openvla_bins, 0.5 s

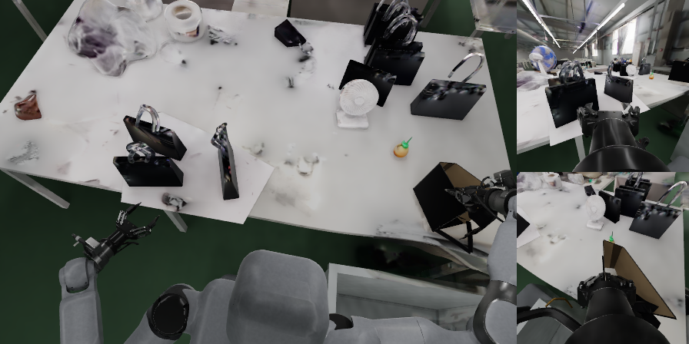R 678 64 1133, -20 -10 98, 94 -30 16, 6. L -395 138 1148, 52 -59 62, 84 49 -24, 88. Camera 1269, 0 -44 -90

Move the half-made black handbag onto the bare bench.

207 133 126 127 159 188 0 128 128 128 128 128 128 255
